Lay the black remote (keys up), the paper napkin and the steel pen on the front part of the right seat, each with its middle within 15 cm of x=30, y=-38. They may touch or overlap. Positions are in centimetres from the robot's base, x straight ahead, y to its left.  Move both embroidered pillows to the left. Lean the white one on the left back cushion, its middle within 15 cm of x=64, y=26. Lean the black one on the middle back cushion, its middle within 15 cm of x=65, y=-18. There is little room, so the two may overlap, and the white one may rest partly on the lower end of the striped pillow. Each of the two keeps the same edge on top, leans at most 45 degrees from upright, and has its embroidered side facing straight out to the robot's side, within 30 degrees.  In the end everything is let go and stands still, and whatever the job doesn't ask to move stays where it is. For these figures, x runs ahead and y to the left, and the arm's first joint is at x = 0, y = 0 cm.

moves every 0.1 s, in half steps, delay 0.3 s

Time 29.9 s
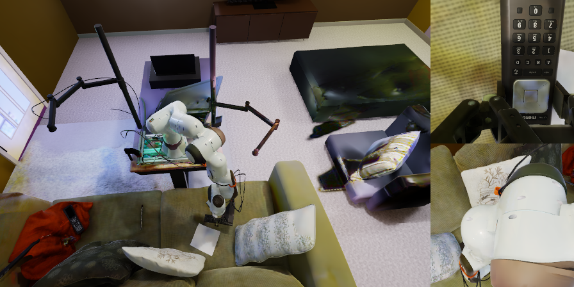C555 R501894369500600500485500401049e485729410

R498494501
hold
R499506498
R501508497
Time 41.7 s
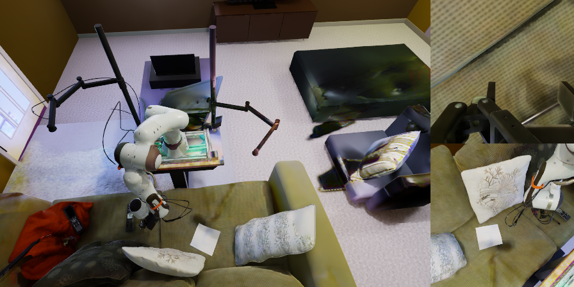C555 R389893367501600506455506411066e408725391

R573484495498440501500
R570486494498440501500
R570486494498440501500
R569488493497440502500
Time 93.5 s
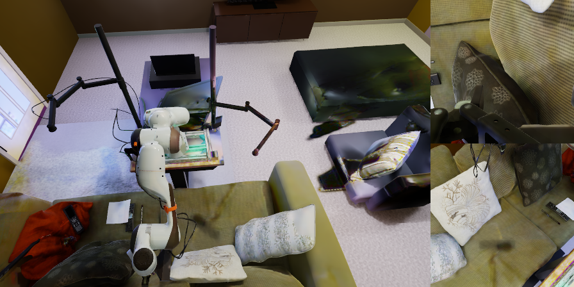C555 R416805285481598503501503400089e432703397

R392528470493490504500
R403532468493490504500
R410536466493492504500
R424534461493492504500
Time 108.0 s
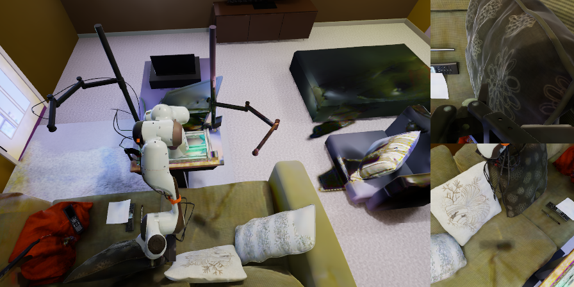C555 R414820305471595509509512401083e436695402

R508492502
R508492502
R506494501
R503496501
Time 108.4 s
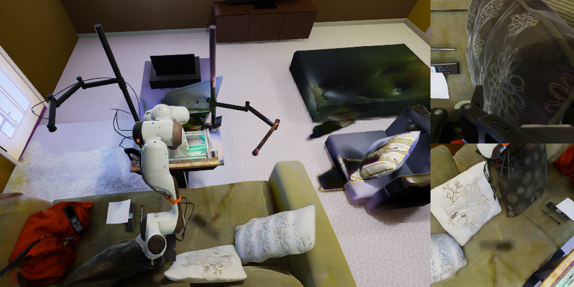C555 R414820305471595509509512401089e436695402

hold
hold
R502506482497500499500
R504510466493500497500
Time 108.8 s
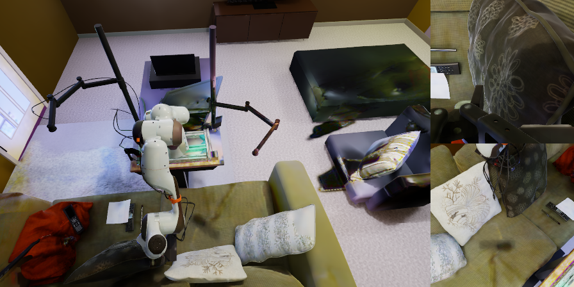C555 R415819305471595509509512401089e436695402

R506516448491500497500
R506526436489500495500
R508524428487500494500
R508520425487500494500
R508492440488500496500
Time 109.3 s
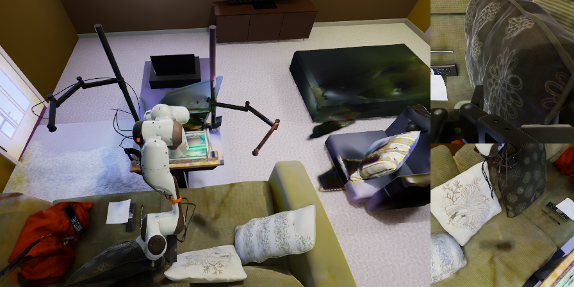C555 R416818303473596508509510401089e436695402

R511468455491500497500
R513444480493500497500
R514426507497500495500
R512416547497500492500
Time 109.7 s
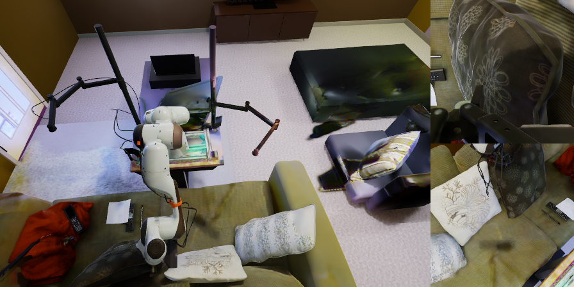C555 R418817296475597504509506401089e436698400

R508412581497500488500
R505420609497500485500
R503426625496500483500
R502442612496500486500
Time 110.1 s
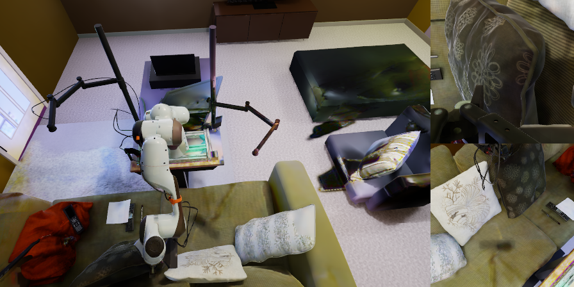C555 R421807295477597501509503400089e435693404

R501458593492500488500
R499478560493500493500
R499496534492500496500
R497506514493500497500
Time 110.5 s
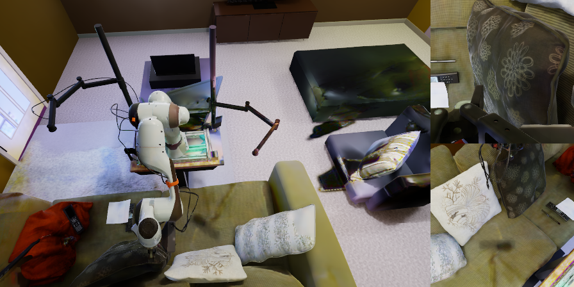C555 R421795309483599502509504400089e433680416

R497510502493500497500
R495510496494500499500
R494508494494500499500
R494506494
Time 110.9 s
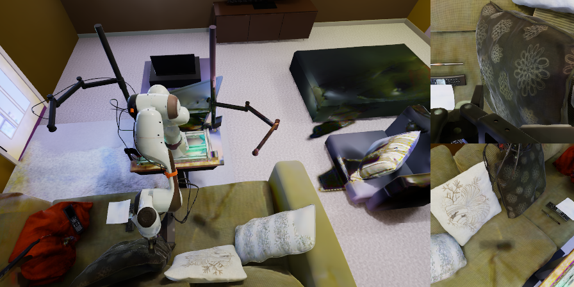C555 R422792316485599502509503400089e432675422

R495502496
hold
hold
hold
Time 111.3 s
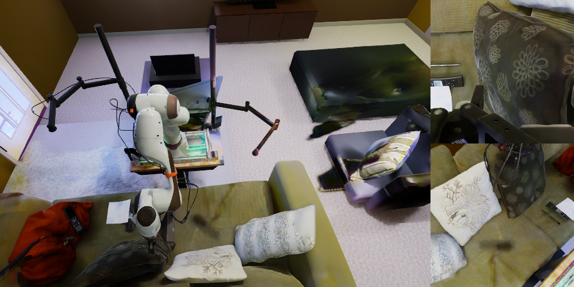C555 R421793315486599500509501400089e432675422

hold
hold
hold
hold
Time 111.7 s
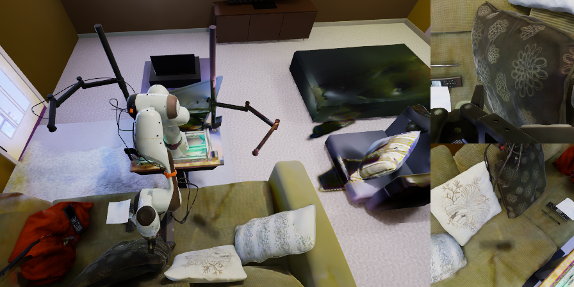C555 R421793315486599499509500400089e431675422

hold
hold
hold
hold
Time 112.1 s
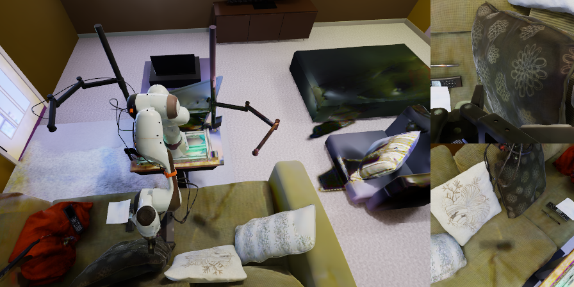C555 R421793315486599499509500400089e431675422

hold
hold
hold
hold
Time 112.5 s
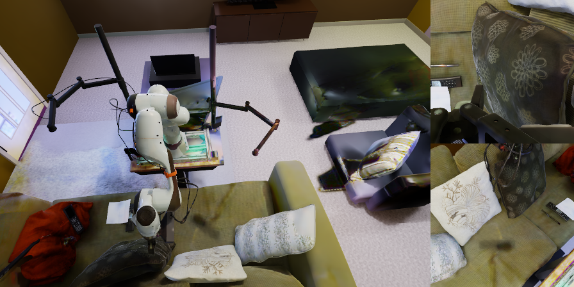C555 R421793315486599499509500400089e431675422

hold
hold
